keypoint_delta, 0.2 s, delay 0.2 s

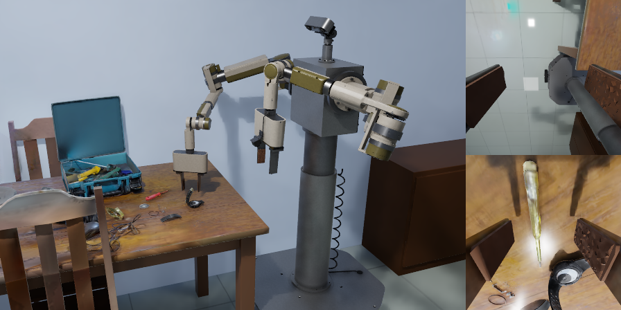R -184 828 1846, 0 100 0, 98 0 -19, 64. L 109 531 1365, -3 100 1, -35 -2 94, 84. Camera 872, 0 34 94, 100 0 0

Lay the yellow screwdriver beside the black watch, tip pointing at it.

R496512509494500494505500505
